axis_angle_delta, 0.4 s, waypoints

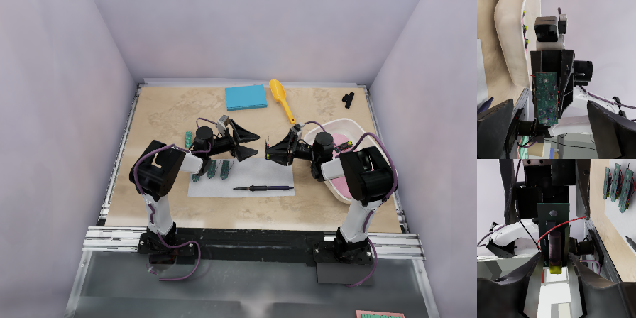R 307 -46 159, 22 97 -5, -12 -3 -99, 28. L 341 6 161, 39 -92 -8, 11 -4 99, 85. Camera -163 24 977, 47 4 -88, 5 -100 -2

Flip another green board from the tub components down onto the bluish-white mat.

right position: -0.3 0.2 2.1; rotation: 0.29 -0.82 0.49 6.2; gripper: 1.0
left position: -0.9 -3.3 1.5; rotation: -0.38 -0.79 -0.49 5.2; gripper: 8.6
